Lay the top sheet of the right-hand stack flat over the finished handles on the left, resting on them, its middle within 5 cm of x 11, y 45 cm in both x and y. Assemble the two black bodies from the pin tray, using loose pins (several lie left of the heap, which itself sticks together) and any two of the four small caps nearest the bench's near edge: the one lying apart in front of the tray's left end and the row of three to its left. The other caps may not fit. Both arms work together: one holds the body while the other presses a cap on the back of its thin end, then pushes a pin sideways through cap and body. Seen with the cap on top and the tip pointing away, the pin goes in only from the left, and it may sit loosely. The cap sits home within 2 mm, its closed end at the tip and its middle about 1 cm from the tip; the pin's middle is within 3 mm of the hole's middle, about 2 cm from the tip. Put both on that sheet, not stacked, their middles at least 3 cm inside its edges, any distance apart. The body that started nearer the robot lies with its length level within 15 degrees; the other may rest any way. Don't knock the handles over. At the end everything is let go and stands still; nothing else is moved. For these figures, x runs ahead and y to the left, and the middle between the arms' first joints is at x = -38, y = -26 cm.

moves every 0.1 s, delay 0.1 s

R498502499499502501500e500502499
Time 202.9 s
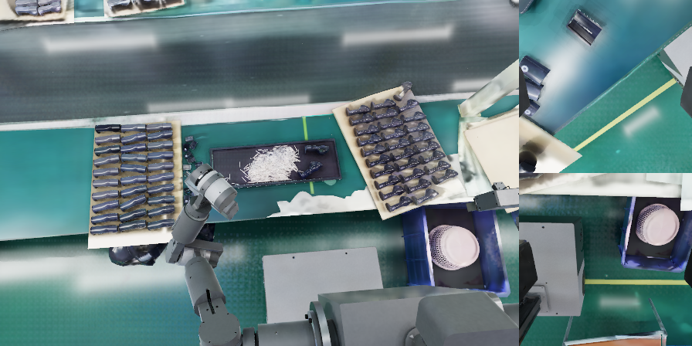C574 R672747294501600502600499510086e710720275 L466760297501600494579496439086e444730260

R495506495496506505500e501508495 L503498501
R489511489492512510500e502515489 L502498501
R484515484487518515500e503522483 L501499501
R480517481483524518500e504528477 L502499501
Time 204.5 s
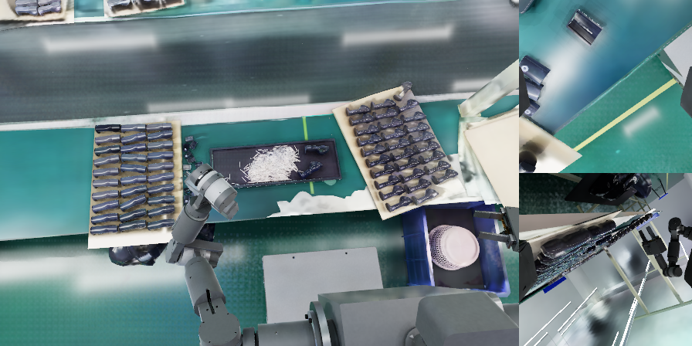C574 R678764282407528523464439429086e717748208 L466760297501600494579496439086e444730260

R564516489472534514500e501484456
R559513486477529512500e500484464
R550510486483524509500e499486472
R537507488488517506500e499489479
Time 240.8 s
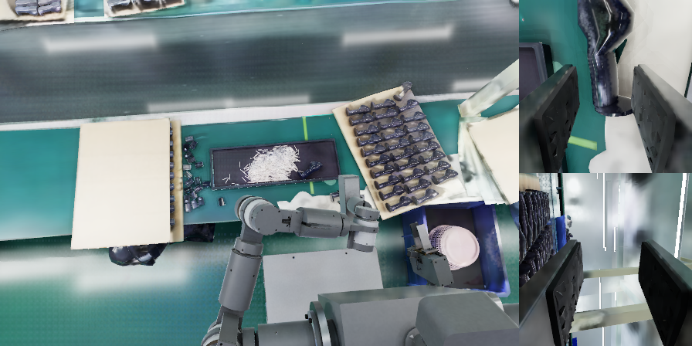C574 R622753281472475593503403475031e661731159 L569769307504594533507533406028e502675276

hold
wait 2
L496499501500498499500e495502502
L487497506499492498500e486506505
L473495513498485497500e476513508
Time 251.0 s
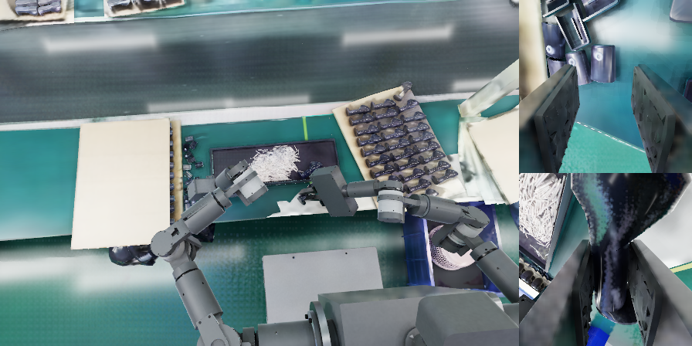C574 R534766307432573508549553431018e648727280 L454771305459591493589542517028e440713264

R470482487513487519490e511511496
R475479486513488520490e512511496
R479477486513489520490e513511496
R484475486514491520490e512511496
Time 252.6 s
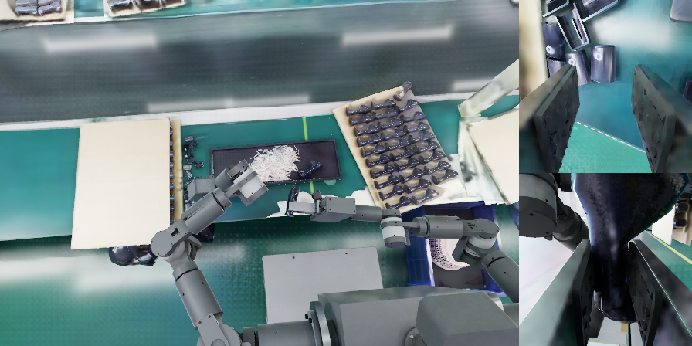C574 R520731291401487506487599499017e663740274 L454771305459591493589542517028e440713264

hold
hold
hold
hold
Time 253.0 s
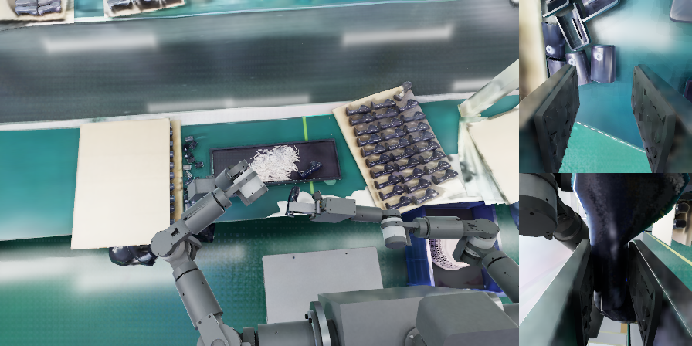C574 R520731291401487507487599499017e663740274 L454771305459591493589542517028e439713263

L487503497499498500500e492501494
L464508491499496500500e478502482
L459508489500495500500e475501478
L478504493e486500488
L496501499
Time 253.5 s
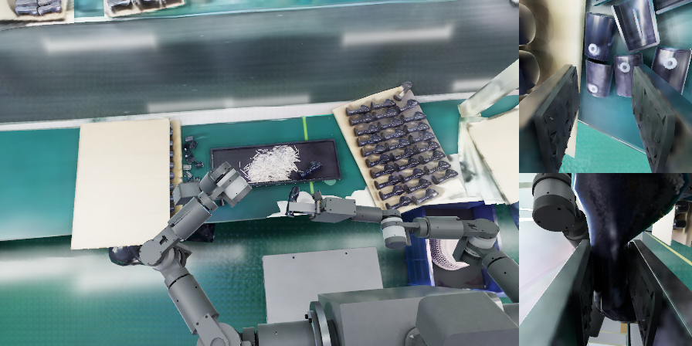C574 R520731291401487507487599499017e663740274 L441773302459591490588543521028e433714258

hold
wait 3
L500502500
L501504500
L501505500
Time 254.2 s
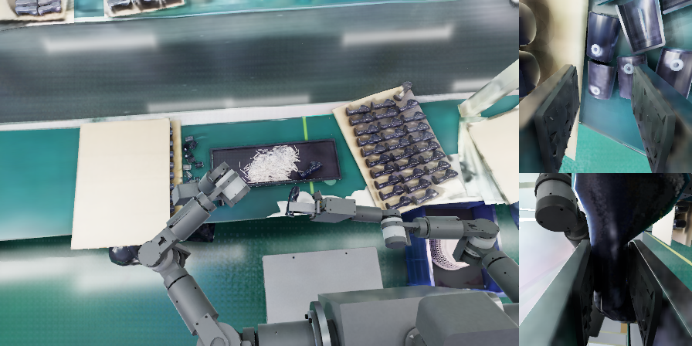C574 R520731291401487507487599499017e663740274 L441774302459591490588542521028e432714258

L501506501
L500504500
hold
L502500501
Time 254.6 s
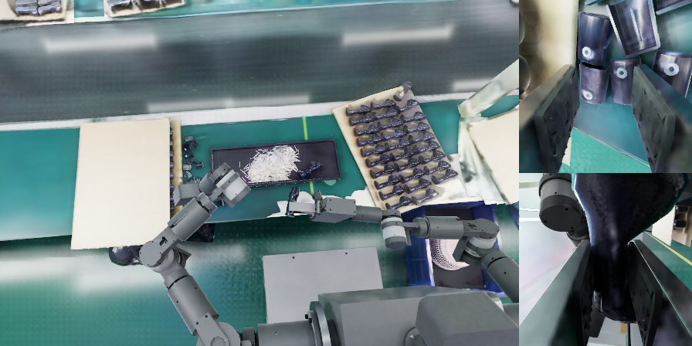C574 R520731291401487507487599499017e663740274 L442775302459591490588542521028e433715258

L505501501
L506501501
L506500502
L504500501
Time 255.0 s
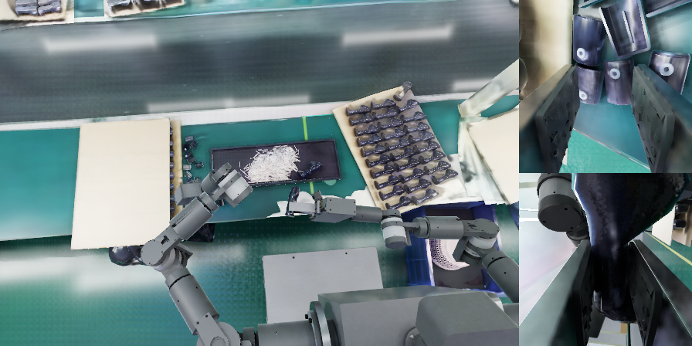C574 R520731291401487507487599499017e663740274 L443775303459591490588542522028e434715258

L504500501
L505500501
L505500501
L504501501
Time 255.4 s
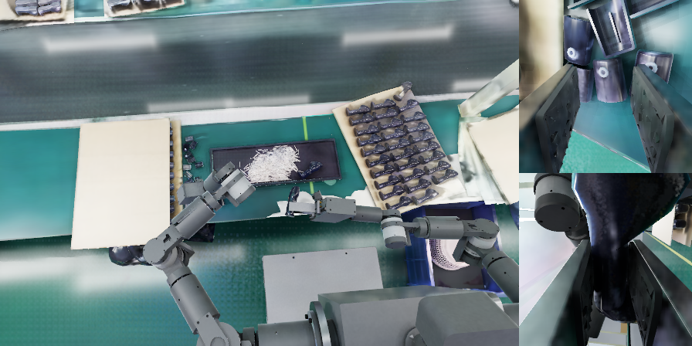C574 R520731291401487507487599499017e663740274 L445775303459591490588542522028e435715259

L504500501
L504500501
L504500501
L502494500
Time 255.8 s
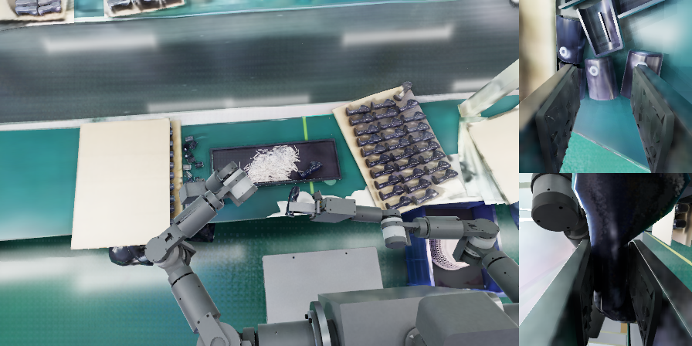C574 R520731291401487507487599499017e663740274 L446775303459591490588542522028e436715260

L501488500
L500492500
L500498500
hold
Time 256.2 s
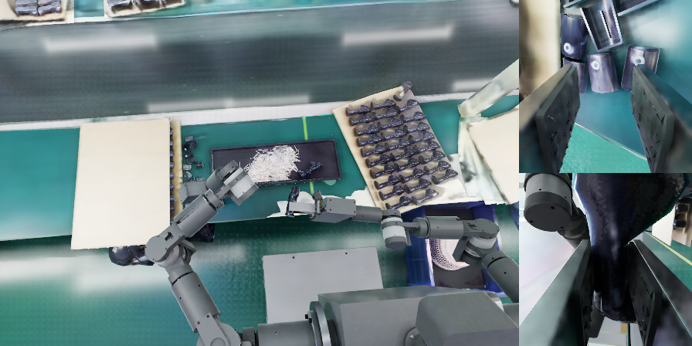C574 R520731291401487507487599499017e663740274 L447773303459591490588542521028e436714260

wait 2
L504503500501500492500e491499493
L514504501504500475500e474498477
L520496506508500464500e464497465
L516489508509499471500e472497470
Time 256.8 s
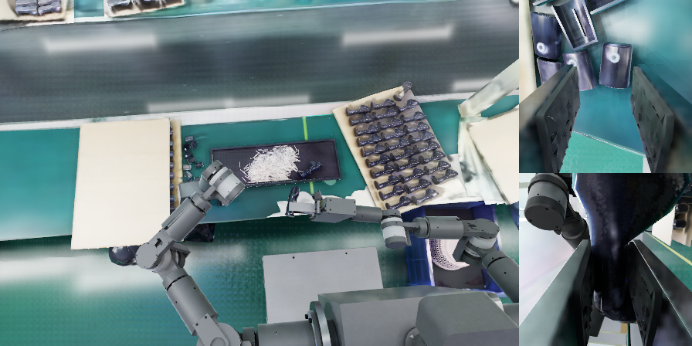C574 R520731291401487507487599499017e663740274 L451773304482598494596519522028e430713256

L506493504505499488500e488498486
hold
hold
hold
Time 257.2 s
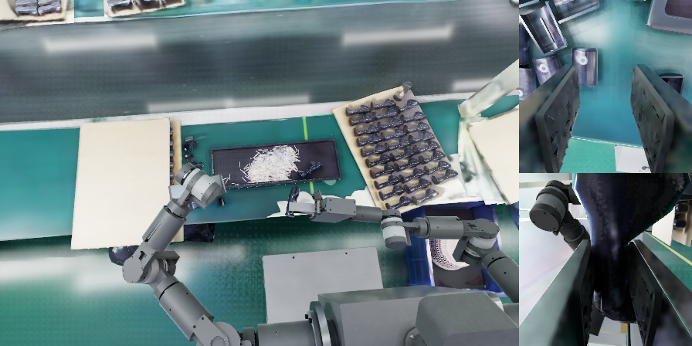C574 R520731291401487507487599499017e663740274 L454771306500600500597500524028e425713250

hold
L492505497497501508500e505500506
L475512491493504524500e515501518
L465509491493506536500e523502524
L473500496496505530500e520502520
L489497500499502513500e510501509
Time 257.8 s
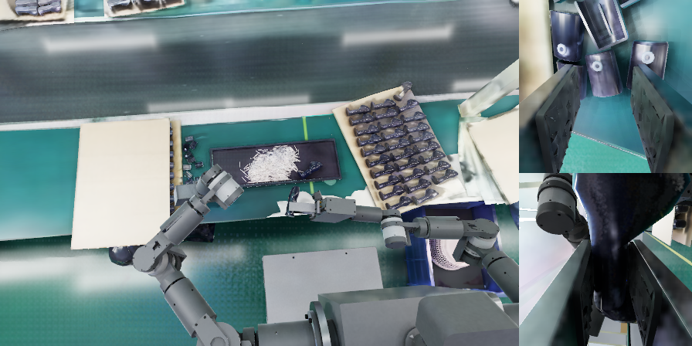C574 R520731291401487507487599499017e663740274 L444775302465594493592535516028e430714255

L498498501
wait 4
L500503500
L499505501
L499505501
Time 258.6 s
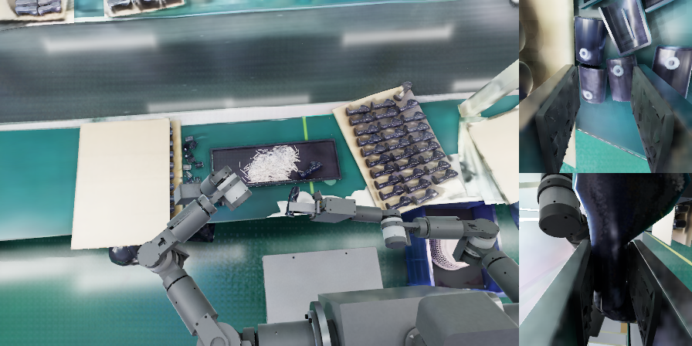C574 R520731291401487507487599499017e663740274 L442775302459591493590542515028e432714257

L499505501
L499503501
hold
L503501501
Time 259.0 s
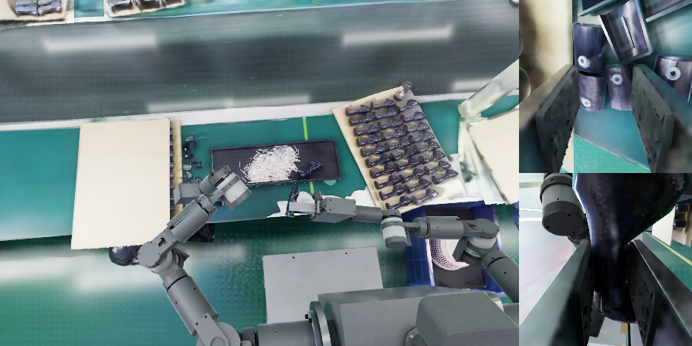C574 R520731291401487507487599499017e663740274 L442776303459591493589542516028e432714257

L505501501
L506501501
L506501501
L504500501
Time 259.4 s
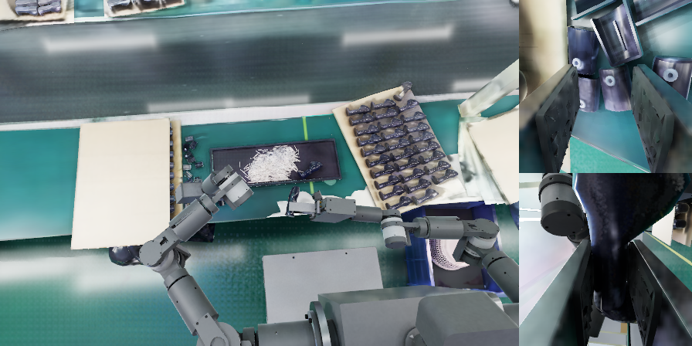C574 R520731291401487507487599499017e663740274 L443776304458591494589542516028e433714258

L504500501
L505500501
L505500501
L504500500
